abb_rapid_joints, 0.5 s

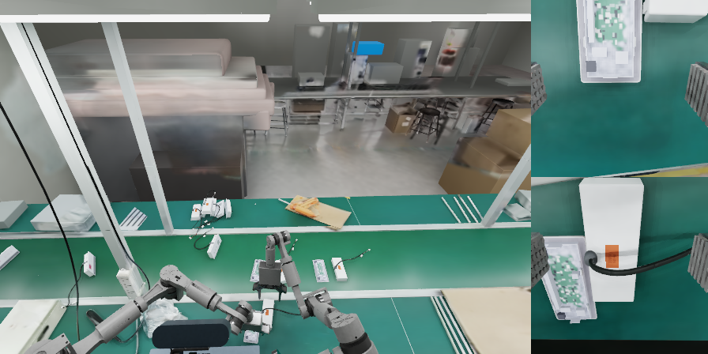R joints -48 99 95 -91 17 137 35, 407 -179 78, -18 1 -98, -14 -99 1, 81. L joints -8 115 -11 -79 -75 87 -113, 266 -100 74, 21 -4 -98, -13 -99 1, 81. Camera -276 -141 1229, 82 -2 -57, -3 -100 0
T_ROB_R: MoveAbsJ [-47.6,99.1,95.0,-90.7,17.1,136.7,35.1], vmax, fine, tool0;
T_ROB_R: g_MoveTo 80.6;
T_ROB_L: MoveAbsJ [-8.3,114.9,-11.2,-79.4,-75.2,86.6,-112.5], vmax, fine, tool0;
T_ROB_L: g_MoveTo 80.6;

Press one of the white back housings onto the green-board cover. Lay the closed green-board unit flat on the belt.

T_ROB_R: MoveAbsJ [-49.8,99.6,93.7,-90.4,17.0,133.1,35.3], vmax, fine, tool0;
T_ROB_R: g_MoveTo 76.1;
T_ROB_L: MoveAbsJ [-5.4,114.8,-8.2,-79.3,-73.2,84.6,-112.8], vmax, fine, tool0;
T_ROB_L: g_MoveTo 74.4;
